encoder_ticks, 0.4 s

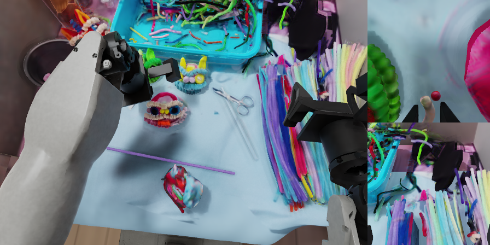R joints 30 -3 -3 125 -4 -26 1, 448 -253 153, 93 -1 -36, -2 -100 -1, 89. L joints -1 3 -15 -100 -86 33 87, 488 106 14, 18 -4 -98, -94 -31 -16, 17. Camera 253 -38 510, 31 6 -95, 9 -100 -4
2394,2018,2009,3468,2001,1757,2056,89,2038,2087,1879,913,1067,2427,3035,17

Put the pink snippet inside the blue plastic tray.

2392,2017,2009,3469,2001,1753,2055,89,2038,2088,1879,914,1068,2426,3032,6
